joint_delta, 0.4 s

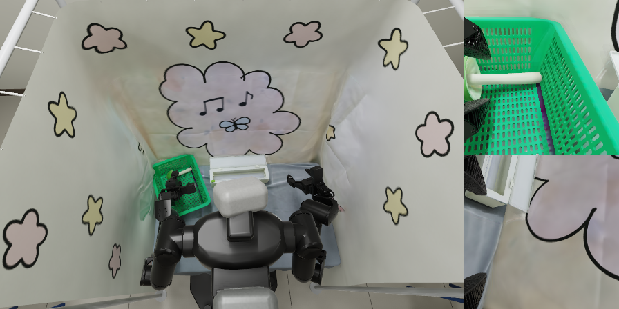R joints 19 -7 -27 -153 19 70 60, 372 -333 233, 77 22 -60, 27 -96 -1, 92. L joints 22 17 5 -119 -64 11 -47, 429 305 77, 70 -6 -71, -71 -17 -69, 49. Camera -134 39 1447, 45 -3 -89, -4 -100 1

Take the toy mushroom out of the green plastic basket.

L426516454605507507541457
